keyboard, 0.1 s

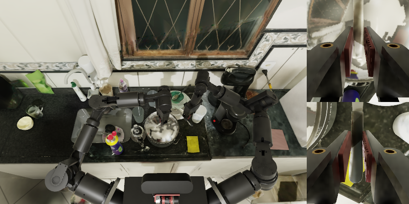R 210 1043 504, -3 100 4, 82 0 57, 14. L 41 1018 461, 0 100 0, 44 0 -90, 13. Camera 1227, -1 86 52, 100 1 0

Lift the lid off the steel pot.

R> x14 L> f1 x13
